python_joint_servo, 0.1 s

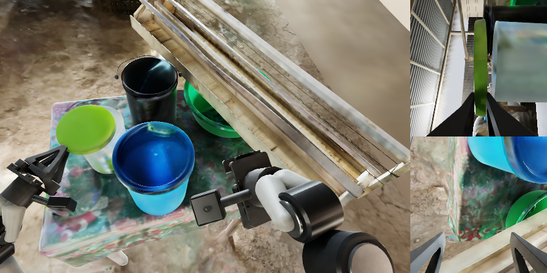R joints -13 122 61 -125 59 14 -86, 421 -139 280, 33 18 -93, 83 40 38, 67. L joints 4 12 43 -146 -24 -26 -61, 506 247 192, 91 -42 8, 7 -3 -100, 12. Torso joints 360. Base. Camera 239 -44 711, 56 -5 -83, 7 -99 11
right.servo_j([-0.229, 2.126, 1.072, -2.184, 1.034, 0.250, -1.500])
right.gripper.move(0.067)
left.servo_j([0.078, 0.204, 0.742, -2.548, -0.427, -0.449, -1.065])
left.gripper.move(0.012)
torso.move(0.360)
base.move(0.000, 0.000, 0.000)

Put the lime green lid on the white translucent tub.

right.servo_j([-0.263, 2.096, 1.033, -2.205, 1.011, 0.243, -1.496])
left.servo_j([0.072, 0.203, 0.720, -2.543, -0.449, -0.449, -1.061])
left.gripper.move(0.000)
